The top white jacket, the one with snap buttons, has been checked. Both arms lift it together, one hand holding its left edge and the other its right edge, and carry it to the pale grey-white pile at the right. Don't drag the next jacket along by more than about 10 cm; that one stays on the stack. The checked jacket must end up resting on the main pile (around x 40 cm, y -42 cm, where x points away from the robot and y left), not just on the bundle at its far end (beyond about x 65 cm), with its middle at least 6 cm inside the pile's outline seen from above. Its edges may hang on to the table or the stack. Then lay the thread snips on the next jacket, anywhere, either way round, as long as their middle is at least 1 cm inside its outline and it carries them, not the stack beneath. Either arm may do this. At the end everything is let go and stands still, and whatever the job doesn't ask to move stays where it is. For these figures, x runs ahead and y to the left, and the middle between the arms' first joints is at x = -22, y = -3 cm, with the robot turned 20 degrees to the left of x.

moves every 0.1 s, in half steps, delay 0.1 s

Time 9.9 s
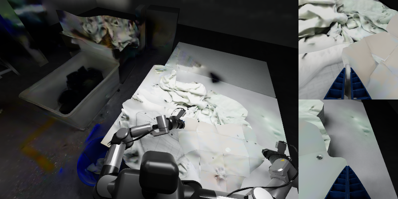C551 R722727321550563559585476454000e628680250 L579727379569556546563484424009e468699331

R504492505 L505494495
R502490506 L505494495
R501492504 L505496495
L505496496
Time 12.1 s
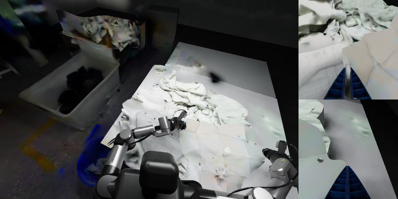C551 R723726321551562560585475454000e628680250 L584735381570555545563483424009e473701330

R500500500500500500540 L498500501500500500532
R500500500500500500530 L498502501500500500524
R500500500500500500511 L500502500500500500505
hold
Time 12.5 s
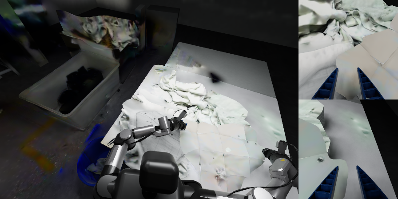C551 R723726321551562560585475454039e628680250 L583735381570555545563483424040e473701330

hold
hold
hold
hold
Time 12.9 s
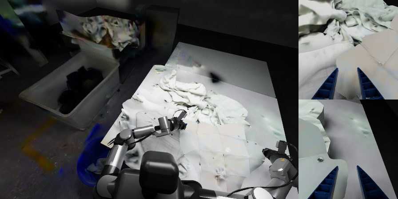C551 R723726321551562560585475454040e628680250 L583735381570555545563483424040e472701330

hold
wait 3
R497492497 L493492498
R495486491 L488482495
R488474480 L473462493
